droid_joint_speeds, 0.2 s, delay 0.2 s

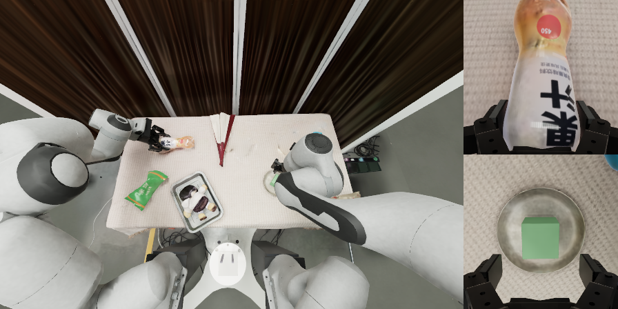R joints 50 -14 -53 -158 -22 147 5, 386 -247 132, 0 -1 -100, -56 -83 1, 70. L joints 31 40 -13 -107 -38 127 90, 584 325 35, 4 -64 -77, -100 -7 0, 60. Camera 182 -19 861, 38 0 -92, 2 -100 1

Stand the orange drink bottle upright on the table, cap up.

[0.00, 0.00, 0.00, 0.00, 0.00, 0.00, -0.01, 0.17, -0.47, -0.43, 0.22, -0.25, 0.61, 0.29, -0.73, 0.76]
